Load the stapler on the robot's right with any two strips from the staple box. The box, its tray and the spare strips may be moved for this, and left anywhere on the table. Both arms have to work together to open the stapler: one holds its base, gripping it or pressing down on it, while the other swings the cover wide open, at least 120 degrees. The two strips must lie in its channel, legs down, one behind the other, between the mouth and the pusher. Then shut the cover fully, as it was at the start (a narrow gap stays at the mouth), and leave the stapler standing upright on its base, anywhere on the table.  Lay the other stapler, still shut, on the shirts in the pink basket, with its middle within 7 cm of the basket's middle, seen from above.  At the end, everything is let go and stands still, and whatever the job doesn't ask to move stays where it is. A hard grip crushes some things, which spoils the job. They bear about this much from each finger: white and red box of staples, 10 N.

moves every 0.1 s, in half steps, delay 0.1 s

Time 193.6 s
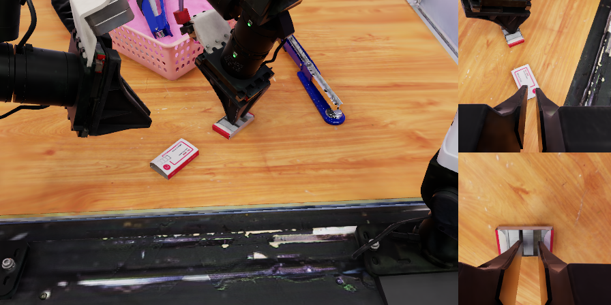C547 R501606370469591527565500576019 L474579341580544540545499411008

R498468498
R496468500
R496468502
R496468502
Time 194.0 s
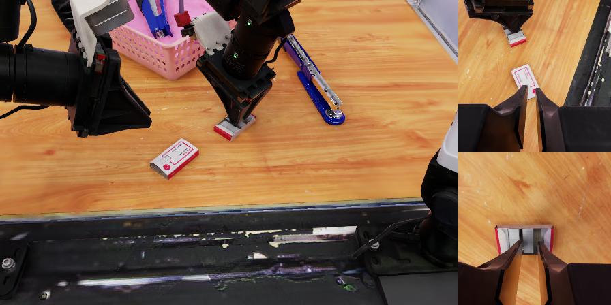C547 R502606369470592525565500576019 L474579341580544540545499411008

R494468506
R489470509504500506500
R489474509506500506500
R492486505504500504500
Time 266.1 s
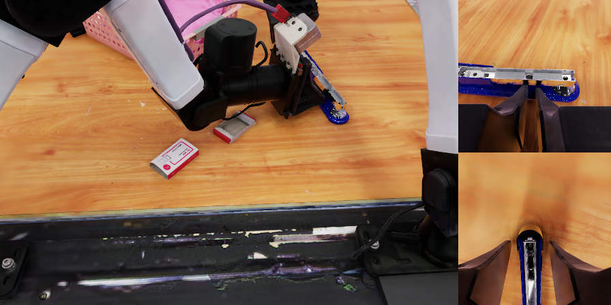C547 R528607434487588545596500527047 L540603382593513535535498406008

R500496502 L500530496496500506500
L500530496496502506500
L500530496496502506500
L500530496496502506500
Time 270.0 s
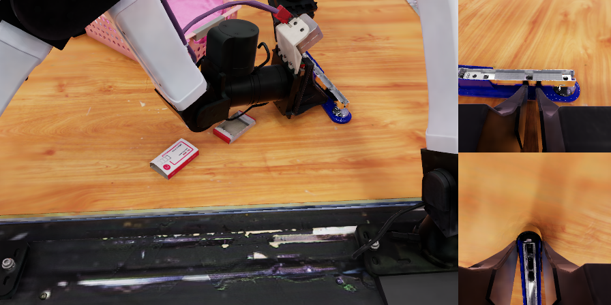C547 R528606435487588546596500527028 L541603383593512535536499407008

L494520496496500506500
L494520496496500506500
L494520496496500506500
R500478498 L494520496496500506500
R500458496 L494520496496500506500
R503438492 L494520496496500506500
R503418488 L492520497496500506500
R506398478 L492522499496500506500
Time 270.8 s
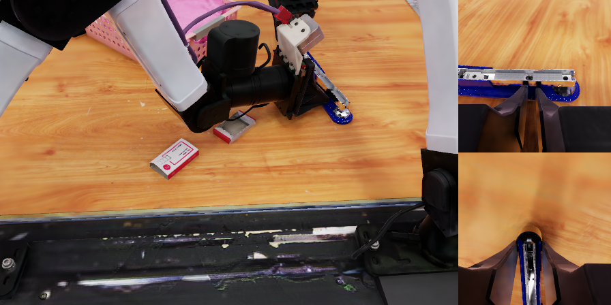C547 R528604434487589544596499529028 L541603382593511535535499406008

R509386467504504502500 L490522499496500506500
R512388453502506502500 L490522501496500506500
R515396443500508504500 L490522501496500506500
R515416435498508504500 L490522501496498506500
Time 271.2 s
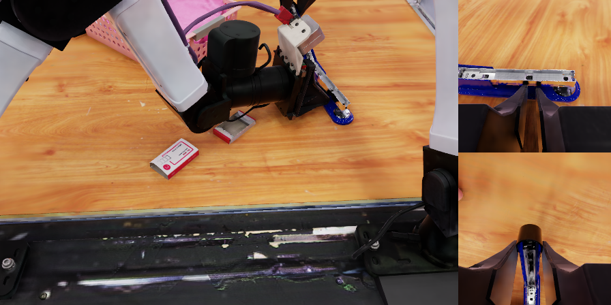C547 R530590430487588546595498530028 L541603382593511535535499406008

R520432429500506502500 L490522501496498506500
R520444421500506502500 L490520503496498506500
R523452414498506502500 L490520501496500506500
R523466408496504502500 L490520501496500506500
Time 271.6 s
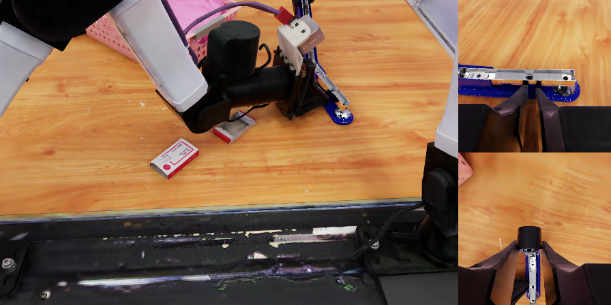C547 R533579420487587547596499529027 L541603382593511535535499406008

R523480406496504502500 L490520501496500506500
R522494403496504502500 L492520499496498506500
R522506403496504502500 L492520497496498506500
R519520407 L492520497496498506500
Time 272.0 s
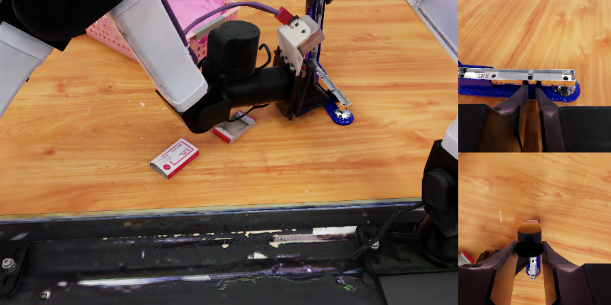C547 R537574406487587548596499528027 L542603381593511534534499406008

R519530409 L492520501496498506500
R517544415 L490500503500498502500
R514554421 L492482505502498496500
R509552439 L494456506507498492500
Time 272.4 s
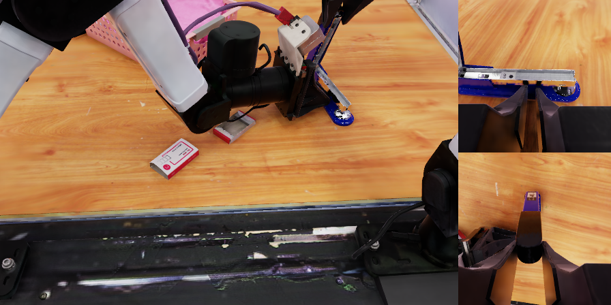C547 R541576392487586549596499527027 L542603381594511534534499406008

R503546456494500502500 L497432508509498489500
R500542470494500500500 L482414503509498489500
R500544474492500499500 L468398499509498491500
R500550472492500499500 L444390496507498490500
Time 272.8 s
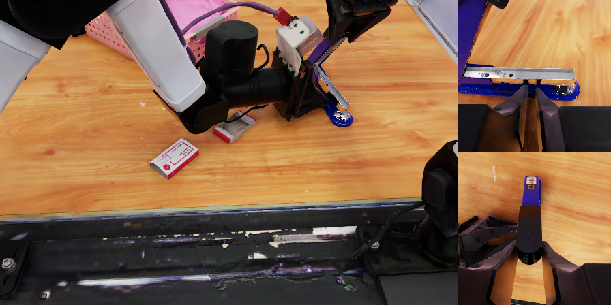C547 R543580386486586550596500527027 L540603380593513533534498406008

R500552472490500499500 L432380499509498489500
R500554474492500499500 L430360503513498483500
R500548480490500497500 L459360509518500477500
R500552478490500497500 L465350507522502476500
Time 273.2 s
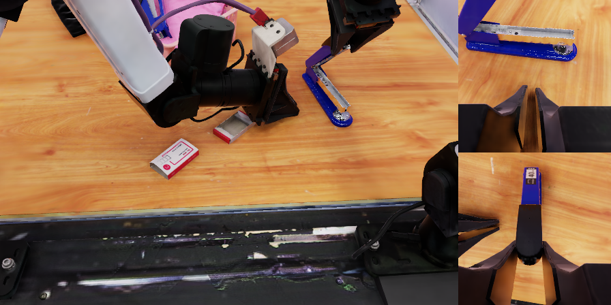C547 R544582383486585550596500527027 L526605376590527534537493407008

R497546484490500497500 L493348511526504470500
R497540488490500497500 L503350514529504468500
R494530494494500500500 L520348524531504464500
R492524499 L528348526533504462500
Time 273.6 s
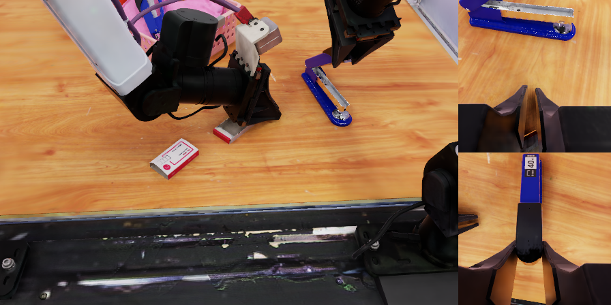C547 R544586381486587548596500527027 L520605374589533533538491408008

R492524499 L528348526535504463500
R494522500 L528348526535504461500
R494520500 L528350526535504461500
R496518500 L528360526533502462500
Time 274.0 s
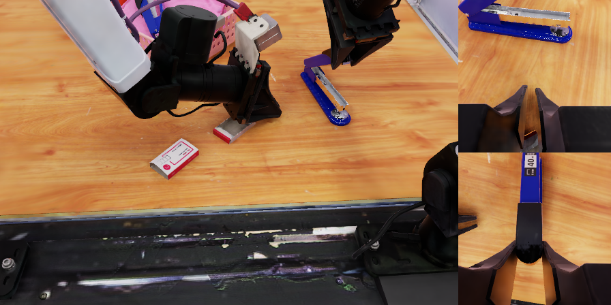C547 R544587380486587548596500527027 L520602374589531533537491408008

R499532490 L526380524531502466500
R504546480 L523406520526500474500
R508554475 L519434518520500479500
R506546480 L515452515515500483500
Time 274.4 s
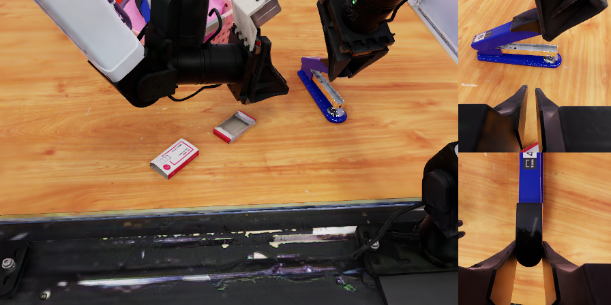C547 R544595377487588545596500527027 L522591376592520534535495407008

R505530492 L511460511513500487500
R502512500 L507472509511500491500
R500508502 L504486504506500494500
R500506502 L502494502
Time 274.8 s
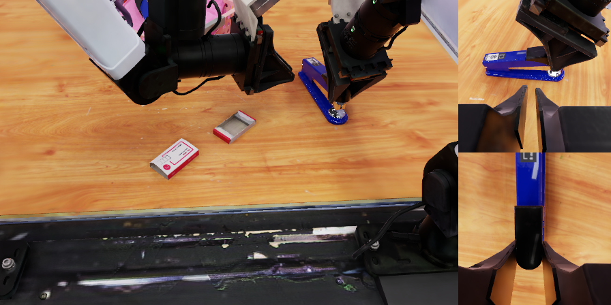C547 R545600376487588545596501527027 L524587377593513534535498406008

R500508502
R500510502 L500506500
R500510502 L498508500
R500512502 L498508500
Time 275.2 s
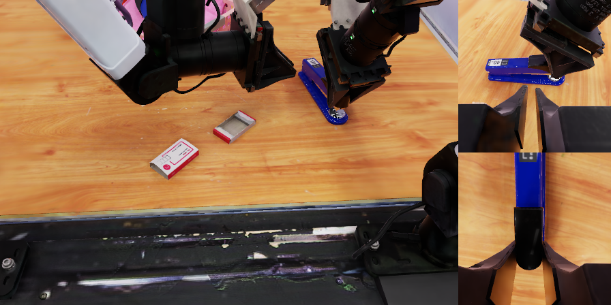C547 R545602375486588546596501527027 L524585377593511534535499406008

R502512502 L498508500
R502510500 L498508500
R502506500 L500508500
R502504498 L500508500
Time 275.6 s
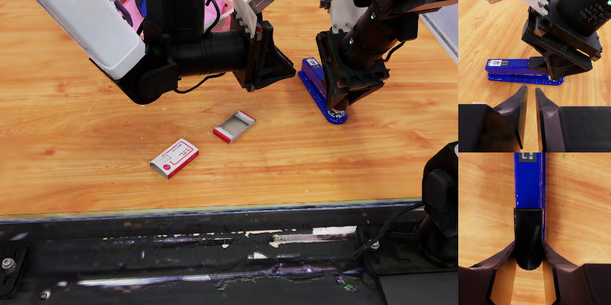C547 R545603376486587547596501527027 L524585377593511535535499406008

L500508498
L500508498
L498508498
L498508498
L500508498
L500508498
L500508498
L498508498
L498508500
L498506500
R502502498498500498523 L500506500498500502540
R502502498498500498523 L500506500498500502540
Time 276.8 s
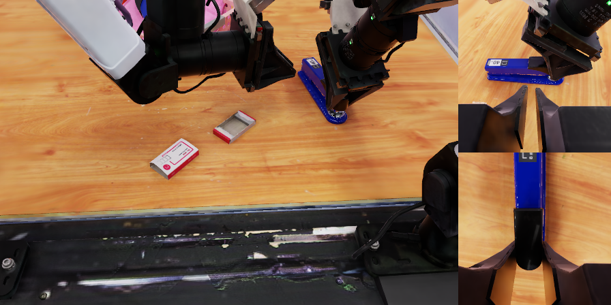C547 R545604376486587547596501527029 L524586377593512534535499406013

R502500498498500500519 L500504500498500500531
R500492504
R500488506
R499488508
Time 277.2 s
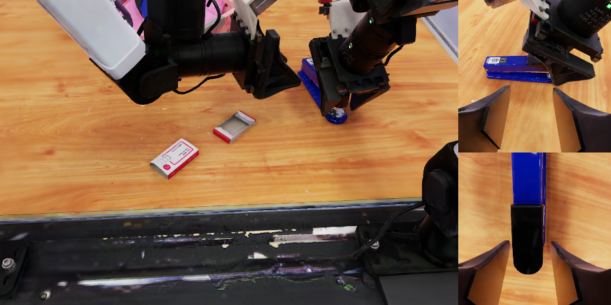C547 R545605374487588545596501527049 L524586377593513534535498406049

R499488508
R497468508 L500496500
R497446508 L500496500
R497424510 L500496500
